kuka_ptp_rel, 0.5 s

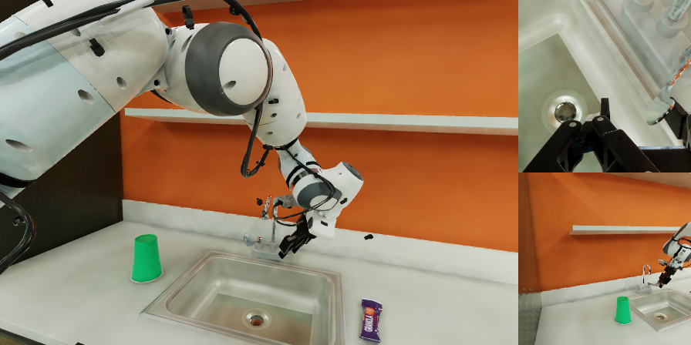R joints -41 45 13 -90 30 129 66, 655 -247 185, 26 47 -84, 87 -49 -1, 55. Camera -100 -353 560, 95 27 -16, 28 -96 4

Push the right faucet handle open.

PTP_REL {A1 -0.01, A2 0.09, A3 0.04, A4 0.17, A5 -0.03, A6 -0.04, A7 0.06}
GRIP(55.7)
